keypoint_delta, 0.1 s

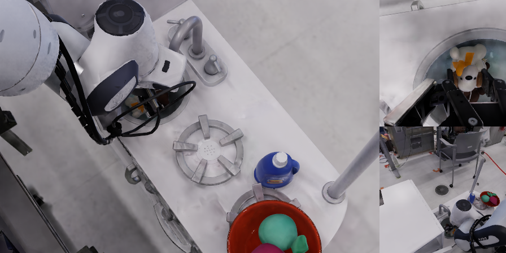R -89 994 436, 3 100 6, -48 -4 88, 40. Camera 983, 0 94 35, 100 0 0

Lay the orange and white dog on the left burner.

R498472498481499536520502466
